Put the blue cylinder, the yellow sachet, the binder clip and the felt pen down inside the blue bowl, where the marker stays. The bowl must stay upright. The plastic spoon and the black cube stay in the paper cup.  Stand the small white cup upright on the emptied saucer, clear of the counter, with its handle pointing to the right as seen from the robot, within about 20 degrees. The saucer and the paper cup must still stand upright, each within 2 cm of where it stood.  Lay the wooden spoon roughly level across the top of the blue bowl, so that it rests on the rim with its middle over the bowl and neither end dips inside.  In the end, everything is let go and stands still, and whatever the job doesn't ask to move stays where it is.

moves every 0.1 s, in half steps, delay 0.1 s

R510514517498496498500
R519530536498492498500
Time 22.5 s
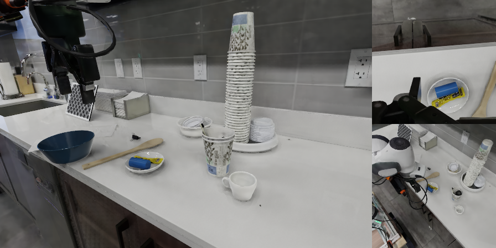C518 R444521353495599510422490562088e349438282

R534552562495486495500
R547572583493480495500
R557588602489476493500
R566596611487474494500
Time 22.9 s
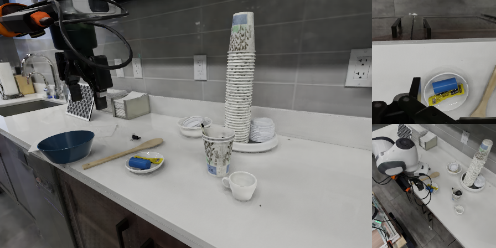C518 R448530363497600507417493556088e357436290

R571596612487474494500
R572594608487474494500
R566592594489478495500
R561588581494484497500
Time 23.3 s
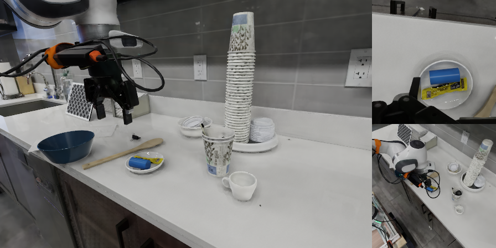C518 R455543376499600501412499547088e368433303

R549584566496490499500
R541578553500494500500
R532570542
R524562533
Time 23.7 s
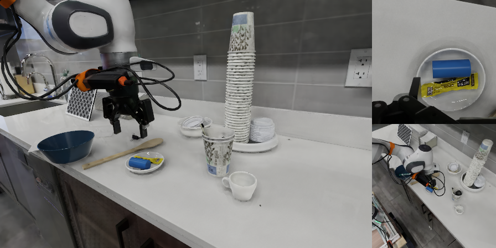C518 R460558383499600499410500545088e378435316

R517550526
R515540520
R510522519
R510510517
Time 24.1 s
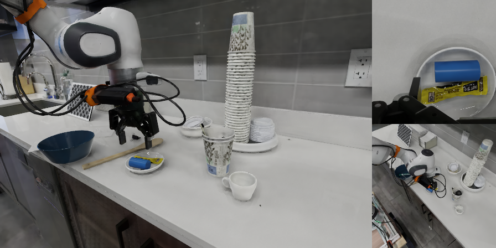C518 R461564384499600498410500544088e382436321

R508500517
R508496517
R508496515
R508498515
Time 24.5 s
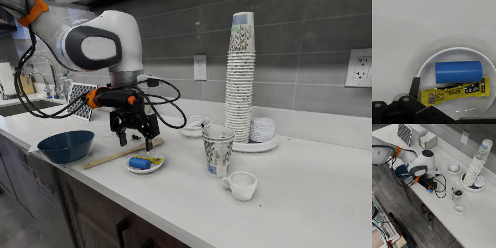C518 R461564385499600499410500544088e382436322

R506498513
R505500509
R503502506
hold
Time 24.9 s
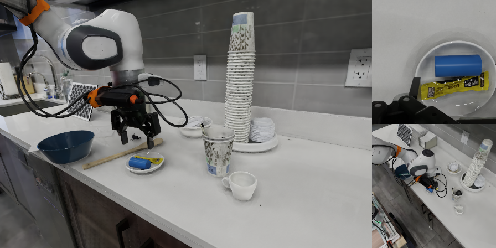C518 R462564386500600500410500543088e382436322

hold
hold
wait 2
R498514500500498500493
R496528500500498500493
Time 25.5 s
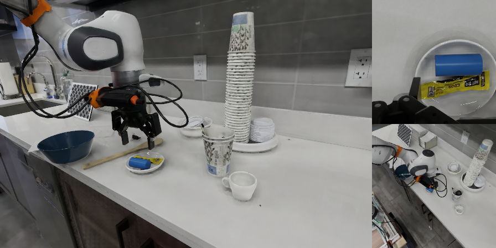C518 R462564386500600500410500543086e383437323

R496546500500496500488
R494558499500496500494
R492558497498498500495
R491554495
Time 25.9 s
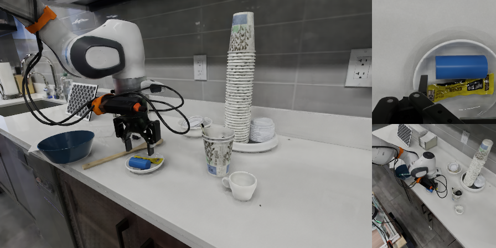C518 R462571387500600500409500542075e385438326

R491542495
R491534495
R493520495
R493510495
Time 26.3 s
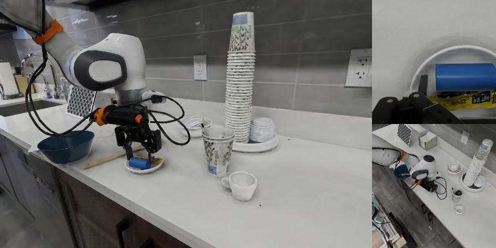C518 R462577387500600499409500542074e388439329

R491504495
R491502495
R491500495
R491500495
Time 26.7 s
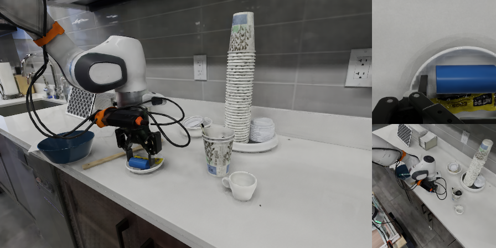C518 R462577387500600499409500542074e388440330

R493500495502500500460
R496498497502500500460
R496496497502500500460
R498494498500500500460
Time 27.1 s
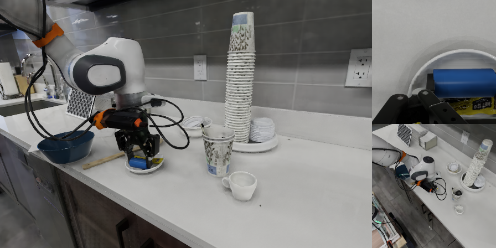C518 R461578386500600500409500542061e388440330

R498494498500500500460
R500496498500500500460
hold
hold
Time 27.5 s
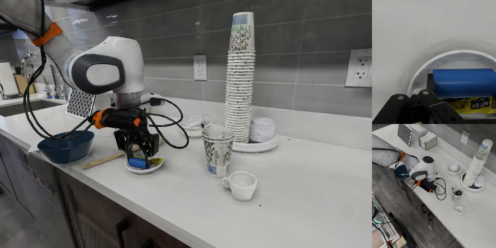C518 R461577386500600500409500542061e387439329

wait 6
R492480503
R485460508
R469430514500492500490
R458408517498484500490
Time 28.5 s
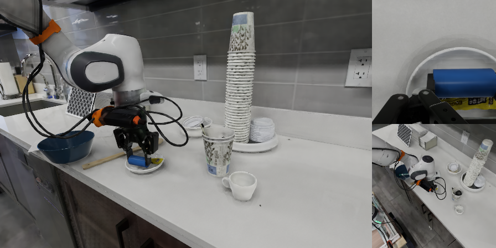C518 R460574388500600501409500541061e385438327

R431394529498474500490
R410388538498466500490
R381410551498460500490
R362434558496456500490
